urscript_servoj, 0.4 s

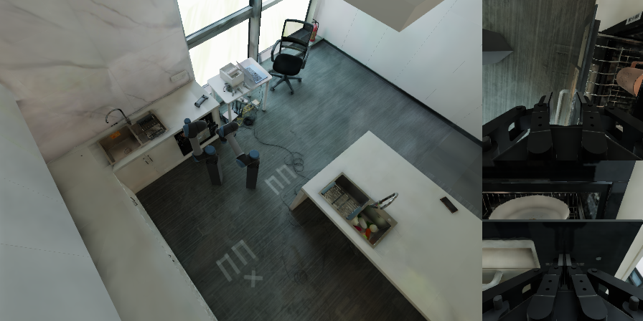R joints -143 -16 88 -222 -82 -5, 533 359 186, 60 62 -50, 72 -70 0, 1. L joints -152 -78 133 -145 -90 -118, 307 566 331, 1 1 -100, 56 83 1, 30. Camera -1284 -242 2874, 45 5 -89, 11 -99 0
servoj([-2.4968, -0.2736, 1.5293, -3.8683, -1.4353, -0.0814]) # right
rq_move(251) # right
servoj([-2.6538, -1.3681, 2.3141, -2.5329, -1.5683, -2.0575]) # left
rq_move(166) # left

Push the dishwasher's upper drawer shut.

servoj([-2.4893, -0.2505, 1.4349, -3.7993, -1.4414, -0.0774]) # right
rq_move(255) # right
